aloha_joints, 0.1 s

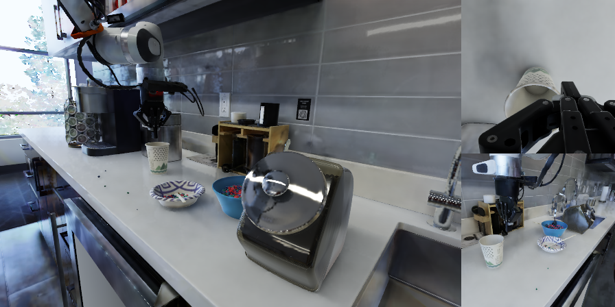R joints -4 11 22 -109 -6 120 -52, 583 172 156, 3 0 -100, -95 31 -3, 2. Camera -6 -442 280, 86 46 -22, 48 -88 3
[-0.076, 0.193, 0.390, -1.897, -0.110, 2.102, -0.904, 0.02]

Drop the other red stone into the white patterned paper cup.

[-0.034, 0.334, 0.387, -1.715, -0.151, 2.021, -0.847, 0.00]
